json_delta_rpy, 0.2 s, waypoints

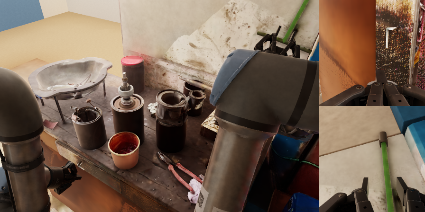R 633 -494 493, 68 -44 59, -40 -89 -21, 42. L 452 236 -38, 56 -36 -75, 63 -39 67, 0. Camera -113 -105 759, 80 2 -61, 2 -100 0

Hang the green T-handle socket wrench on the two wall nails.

{"right": {"position": {"x": -1.1, "y": 1.1, "z": 1.7}, "rotation": {"roll": 0.2, "pitch": 0.3, "yaw": 0.1}}, "left": {"position": {"x": 0.0, "y": 0.1, "z": -0.1}}}
